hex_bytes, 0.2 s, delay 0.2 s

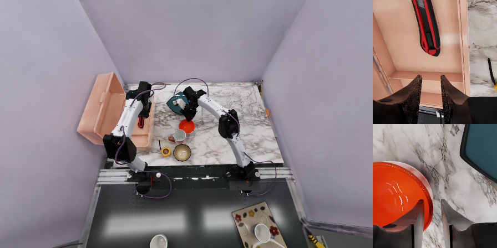R 10 887 540, -44 90 -5, 30 20 93, 21. L -273 753 483, -24 91 34, 94 30 -15, 26. Camera 950, 0 87 49, 100 0 0

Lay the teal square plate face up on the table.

8077FF7FC802802809AB2800800800800800800B61
